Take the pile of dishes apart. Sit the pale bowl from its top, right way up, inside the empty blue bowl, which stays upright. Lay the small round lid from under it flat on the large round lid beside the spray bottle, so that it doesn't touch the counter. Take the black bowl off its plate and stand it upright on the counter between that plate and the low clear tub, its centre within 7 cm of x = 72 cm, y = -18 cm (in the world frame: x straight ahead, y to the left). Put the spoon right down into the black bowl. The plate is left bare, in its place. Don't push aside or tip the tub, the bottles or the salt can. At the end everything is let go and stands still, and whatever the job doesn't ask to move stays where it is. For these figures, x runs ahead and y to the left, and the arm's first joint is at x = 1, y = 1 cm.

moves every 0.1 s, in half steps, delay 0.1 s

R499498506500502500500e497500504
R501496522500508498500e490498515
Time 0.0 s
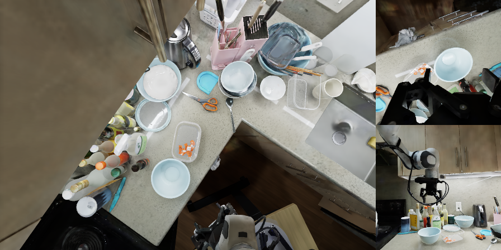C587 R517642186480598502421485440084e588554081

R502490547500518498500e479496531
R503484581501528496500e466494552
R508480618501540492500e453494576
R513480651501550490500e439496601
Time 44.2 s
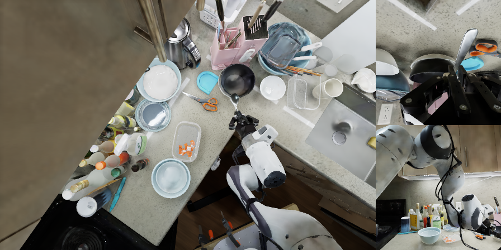C587 R559688280491575566401500486009e576581152

R511476580464506497491
R506496590466506497491
R502506599466506499491
R499510605468506500491
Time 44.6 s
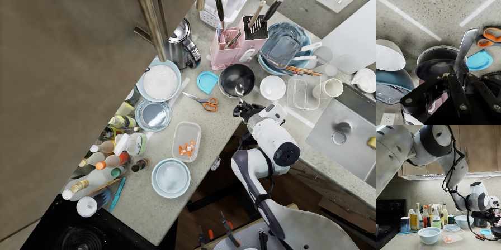C587 R562683290496586551401502490009e578583153

R497526607469506502491
R493540604471506502491
R491548594475506503491
R484558572485502504491
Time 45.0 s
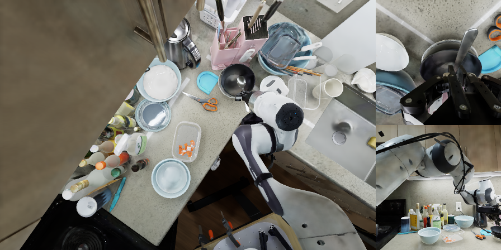C587 R565686302500593538400503494009e578596162

R476560553493500505491
R475558535495498505491
R477540521495498505491
R480528513495498505491
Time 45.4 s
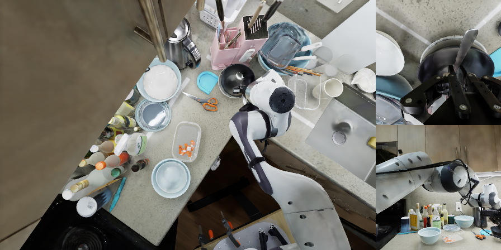C587 R564694308500593536400502495009e577610168

R481520509497498504491
R481514505497498504491
R482516501495498503491
R482516501495498503491
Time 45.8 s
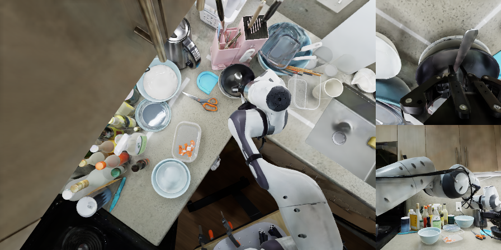C587 R564697310500593536400502495009e577614169

R482516501495498503491
R482518499495496503491
R482520499495496503491
R484516500495496503491
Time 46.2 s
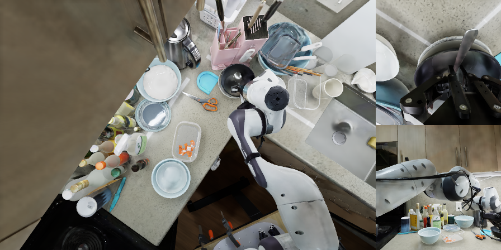C587 R564699310500593536400502495009e577616170

R484512500495496503491
R482506497495496503491
R482504496495496503491
R482502496495496503491
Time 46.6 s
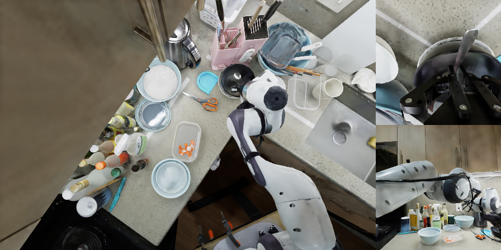C587 R564700311500593536400502496009e577618170

R482502496495496503491
R482502496
R488502498
R494502499
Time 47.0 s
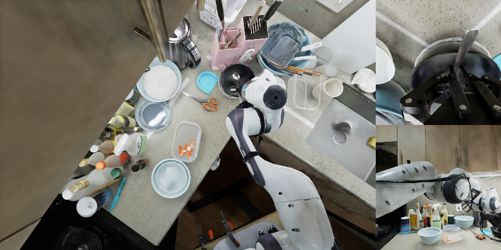C587 R562700310498594535400500494009e576618170

hold
hold
hold
hold
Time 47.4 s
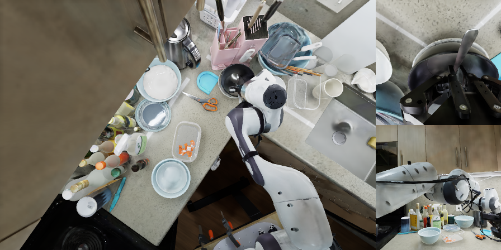C587 R562701310498594535400500494009e576619170

hold
R502500498500500500518
R500500498500500500518
R500500498500500500518
R500500498500500500509
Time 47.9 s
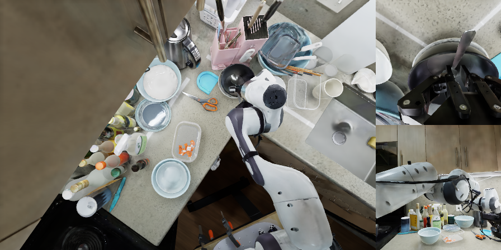C587 R562701310498594535400500494025e576619170

R501478490
R501456482
R502420468
R505392452500502500500
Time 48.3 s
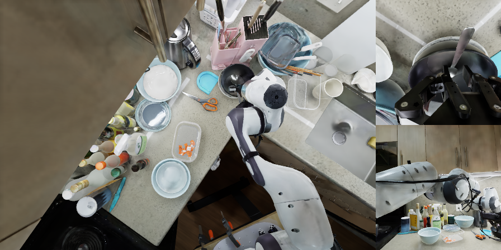C587 R562697311498594535400500494026e576615169

R515388448499518504500
R524398443499532508500
R532428448498544512500
R539456455498550512500
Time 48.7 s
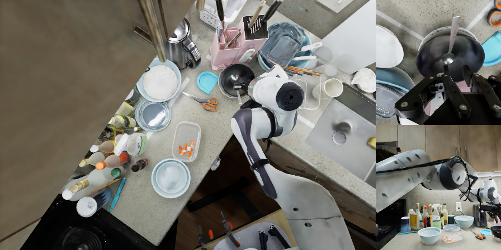C587 R563680308498593537400497503026e577604166

R541478463500554512505
R540488471500556512505
R537492479502556512505
R530490486503552510500
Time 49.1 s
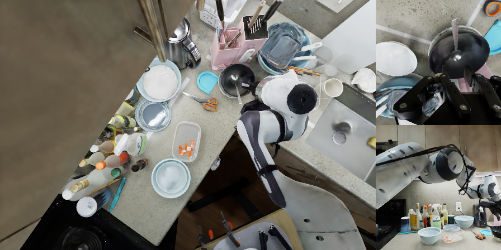C587 R569678305501593536404490528031e577598163

R522490489505542509500
R520490489505536507500
R520490489503536506500
R520490489503536506500
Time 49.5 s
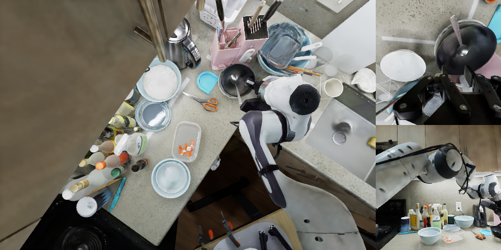C587 R572677305503593537411486544032e577598163

R519490491503534506500
R518492490503530506500
R512492490503522505500
R508492489502516502500
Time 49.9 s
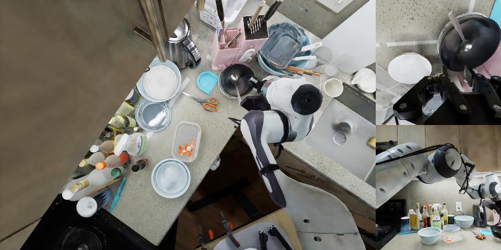C587 R575677305505593537418482555032e576598163

R503492490502510500500
R501492490502508498500
R501494490502508498500
R501494490502508498500
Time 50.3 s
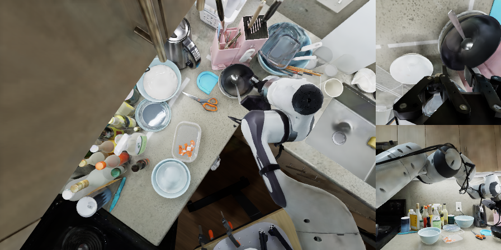C587 R575677305505593537420482557032e576597163

R501494490
R501496490
R503498492
R503500496
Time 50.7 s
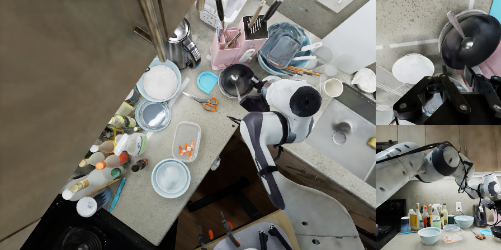C587 R575676304507592538421482559032e575596162

hold
hold
hold
hold
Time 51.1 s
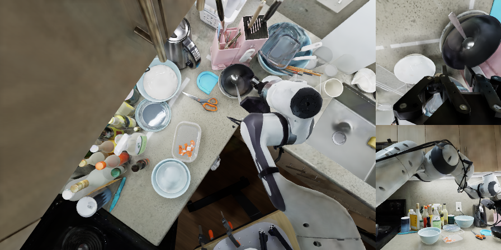C587 R575676304507592538421482559032e575595162

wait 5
R504522501
R508544497
R512574500
R516594502
R519592507
R518582515
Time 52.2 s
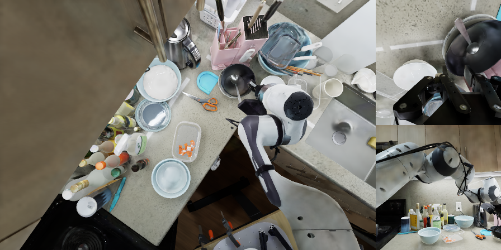C587 R576687303507593537421482559032e575598163

R515566520
R513550524
R511532526
R510526528
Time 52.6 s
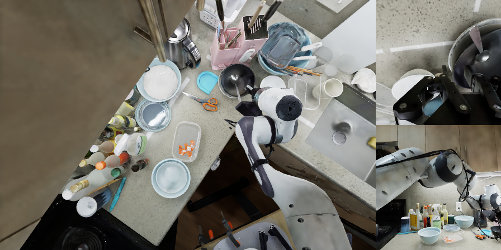C587 R577696303507593537421483559032e576603165

R511524526
R511520524
R509520521
R509520521
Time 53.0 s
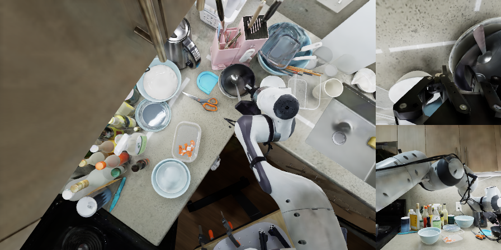C587 R577698305507593537421483559032e576606167

R509518521
R509520521
R509522521
R509520519
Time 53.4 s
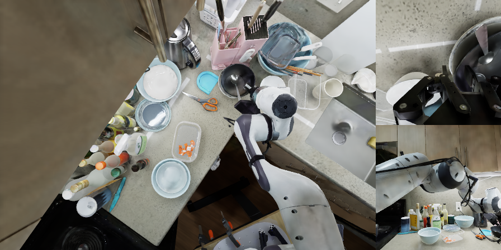C587 R577700306507592537421482559032e576608167

R510514518
R508510515
R508506513
R509506511
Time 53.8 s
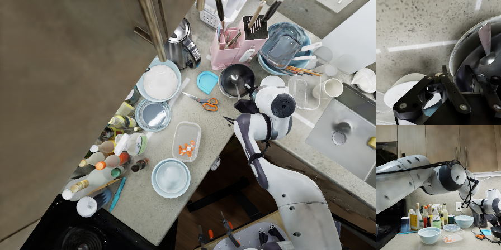C587 R578701307507592538421482559032e576610168

R509506509
R507506507
R503506505
hold
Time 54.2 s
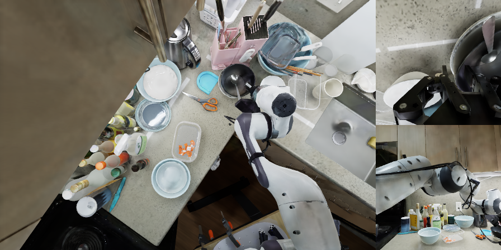C587 R579702308508592538421482559032e576611169

R496500499
R496498497
R497498495
R499498496
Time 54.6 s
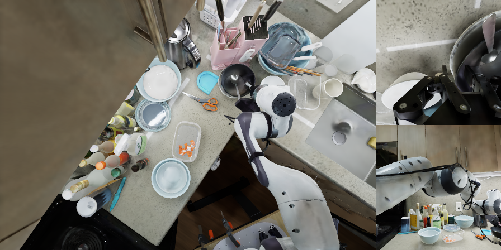C587 R579702309507592538421481559032e577612169

hold
hold
hold
hold
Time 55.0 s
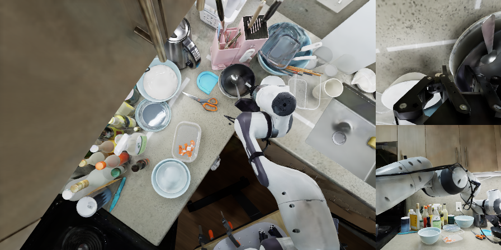C587 R579702308507592538421482559032e577612169

hold
hold
R500498498498500500468
R500500498498500500468
R500498498500500500471
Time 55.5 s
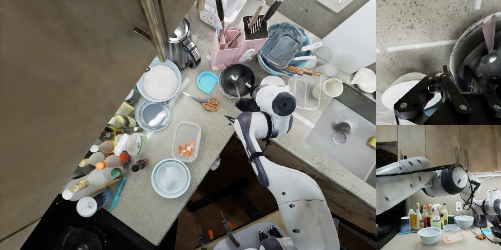C587 R579702308507593537421482559020e577612169

R500498500500500500480
R500498500500500500489
R500498500500500500494
R500474500500500500495
